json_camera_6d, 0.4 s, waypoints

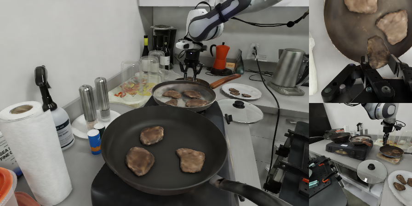R 196 -136 987, -1 88 47, 91 21 -37, 42. Camera 481, 1 -88 -48
{"arm": {"position": [0.196, -0.136, 0.987], "rotation": [0.422, -0.426, 0.801, 0.907, 0.206, -0.368], "gripper": 0.042}}

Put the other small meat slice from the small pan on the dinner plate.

{"arm": {"position": [0.318, -0.146, 1.032], "rotation": [0.744, -0.309, 0.593, 0.668, 0.362, -0.650], "gripper": 0.002}}
